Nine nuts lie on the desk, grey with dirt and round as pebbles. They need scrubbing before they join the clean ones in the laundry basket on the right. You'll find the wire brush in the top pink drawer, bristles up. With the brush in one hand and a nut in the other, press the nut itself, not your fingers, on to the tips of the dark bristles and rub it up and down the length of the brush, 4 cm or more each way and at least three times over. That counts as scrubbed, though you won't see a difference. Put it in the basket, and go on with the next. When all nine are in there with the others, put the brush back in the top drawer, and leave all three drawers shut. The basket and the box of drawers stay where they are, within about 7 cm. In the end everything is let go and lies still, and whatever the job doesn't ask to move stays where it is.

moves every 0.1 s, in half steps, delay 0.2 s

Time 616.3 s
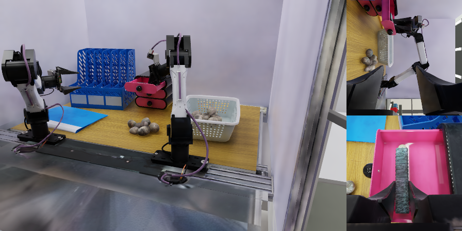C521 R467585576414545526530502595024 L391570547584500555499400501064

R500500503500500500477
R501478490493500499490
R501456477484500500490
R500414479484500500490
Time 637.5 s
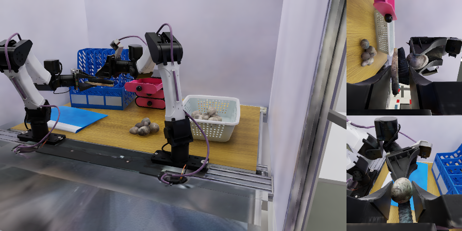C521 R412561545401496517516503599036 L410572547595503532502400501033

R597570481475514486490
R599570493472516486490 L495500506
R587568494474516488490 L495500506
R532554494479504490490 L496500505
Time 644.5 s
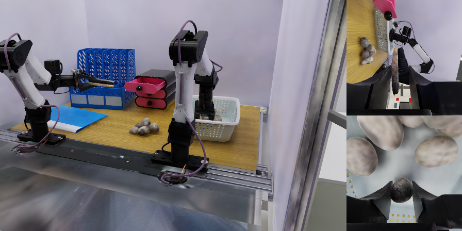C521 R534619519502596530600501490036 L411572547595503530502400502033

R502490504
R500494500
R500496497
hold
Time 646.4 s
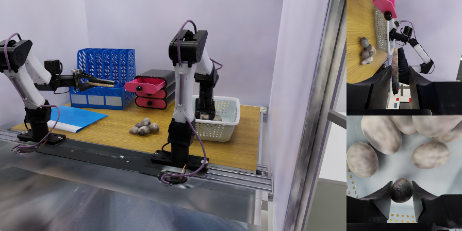C521 R535617521503595532600500490042 L411572547595503530502400502033

hold
hold
hold
R491470489503494505500
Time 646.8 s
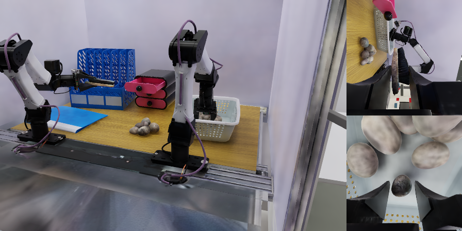C521 R535617521503595532600500490049 L411572547595503530502400502033

R480436480505486512500
R478386483517480514500
R484350494527480515500
R480334514538482512500
R468336525545484510500
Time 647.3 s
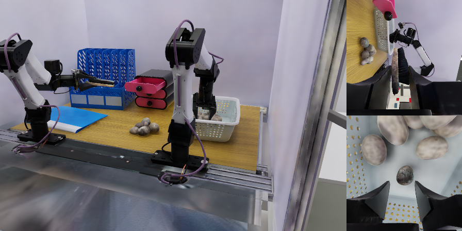C521 R534607520499593538600504495049 L411572547595503530502400502033

R419390532545486510510
R385434540546488508510
R351478543543488511507
R340502546542490513500
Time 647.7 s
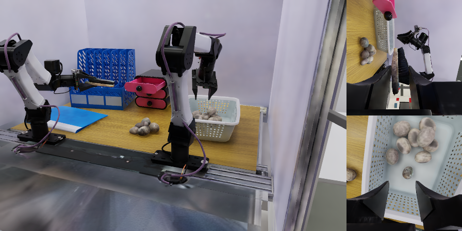C521 R532584523496582557600504501052 L411572547595503530502400502033

R352510548540498511500
R358508556542504510500
R362518555536508510500
R363530553532510509500
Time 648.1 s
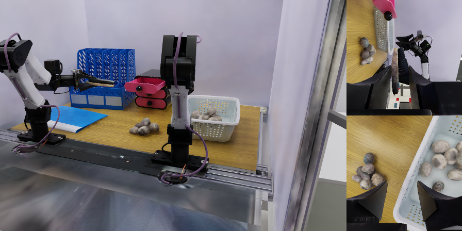C521 R501584525482568571598507519059 L411572547595503530502400502033

R380546546520512507500
R392562541510512504500
R426558530503512500500
R448550521501508498500
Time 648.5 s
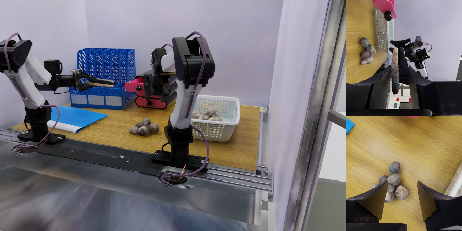C521 R476590528474561575596508527059 L411572547595503530502400502033

R477528517503510500500
R493516517504510501500
R501510517504510501500
R504512514503508500500
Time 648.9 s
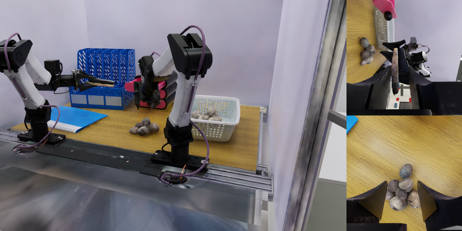C521 R468597529474563574596507527059 L411572547595503530502400502033

R504514511501506498500
R504514511501506498500
R503514508
R503508505
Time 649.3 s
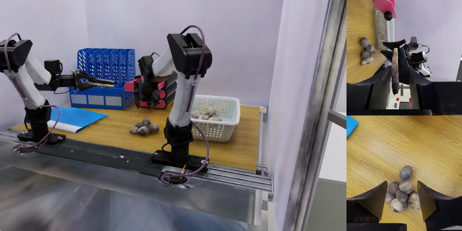C521 R467597530475561575596508526059 L411572547595503530502400502033

hold
hold
hold
hold
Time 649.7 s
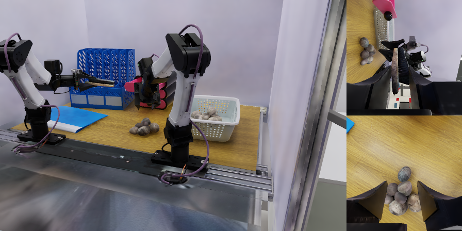C521 R468598531477561576597507524059 L411572547595503530502400502033

hold
R494530513491500495495
R489560528482500490495
R488588535473500485500
R487586539473500485500
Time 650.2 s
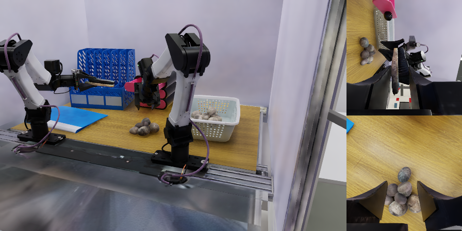C521 R468601531478563574597506523056 L411572547595503530502400502033

R488558538482500490500
R488540532487500494500
R492522527493500496500
R494514522494500498500
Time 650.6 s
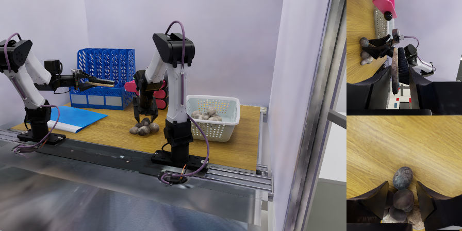C521 R466618533485577562597501523054 L411572547595503530502400502033

R497508516
R499506513496500499500
R502504507
R502504504
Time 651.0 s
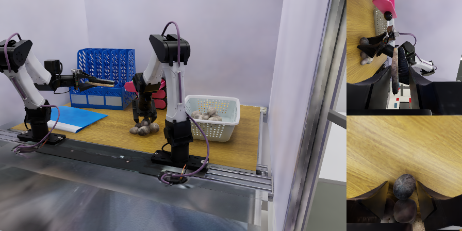C521 R465621536486579560597500522054 L411572547595503530502400502033

R503504503
R503504503
R503504503
R503504503
R503504500
